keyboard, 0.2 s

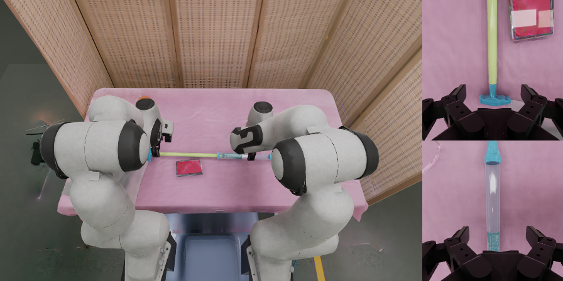R 198 1043 566, -1 100 -1, -3 -1 -100, 85. L -230 1052 585, 0 100 0, -4 0 -100, 85. Camera 1131, 1 86 51, 100 -2 0

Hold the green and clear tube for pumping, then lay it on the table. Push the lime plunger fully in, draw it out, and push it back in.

-
